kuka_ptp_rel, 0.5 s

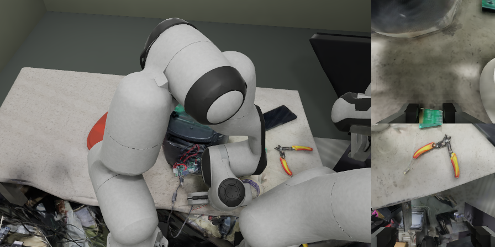R joints 36 -27 -79 -151 -41 138 -42, 324 -442 181, 0 0 -100, 98 -20 0, 77. L joints -57 18 3 -159 109 159 -129, 167 -42 13, 39 8 -92, 20 -98 0, 23. Camera -315 5 971, 64 8 -77, 12 -99 0

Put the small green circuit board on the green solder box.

R: GRIP(78.0)
L: PTP_REL {A1 0.02, A2 -5.91, A3 0.80, A4 -0.25, A5 -11.80, A6 3.06, A7 17.10}
L: GRIP(20.6)
